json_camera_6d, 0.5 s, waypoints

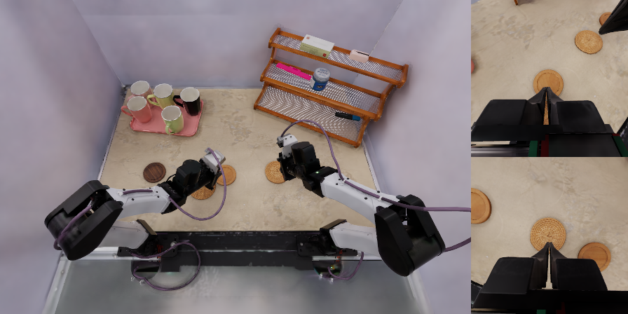R 181 45 883, -30 -20 93, 90 -37 21, 0. L -62 58 865, 61 -35 71, 73 60 -32, 0. Camera 851, 0 -48 -88
{"right": {"position": [0.181, 0.045, 0.883], "rotation": [-0.302, -0.906, -0.298, 0.904, -0.372, 0.213], "gripper": 0.000}, "left": {"position": [-0.062, 0.058, 0.865], "rotation": [0.313, -0.718, -0.621, 0.732, 0.599, -0.324], "gripper": 0.000}}

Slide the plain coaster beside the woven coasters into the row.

{"right": {"position": [0.182, 0.045, 0.883], "rotation": [-0.301, -0.906, -0.296, 0.906, -0.369, 0.209], "gripper": 0.000}, "left": {"position": [-0.036, 0.044, 0.882], "rotation": [0.286, -0.699, -0.656, 0.727, 0.604, -0.327], "gripper": 0.000}}
